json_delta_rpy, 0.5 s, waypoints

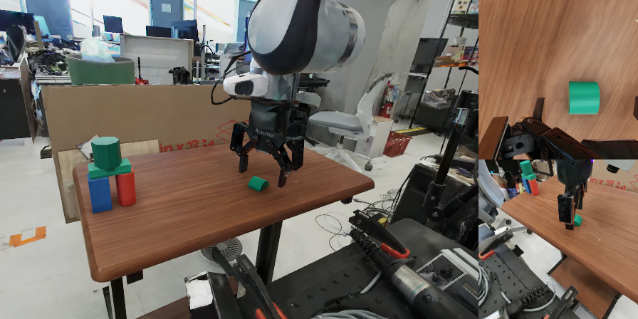R 512 2 19, -1 0 -100, -91 -41 1, 88. Camera 115 314 275, 77 -49 -40, -51 -86 8

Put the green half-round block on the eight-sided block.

{"arm": {"position": {"x": 4.0, "y": 2.6, "z": -3.1}, "rotation": {"roll": 0.0, "pitch": -0.5, "yaw": -1.8}, "grip": 0.39}}
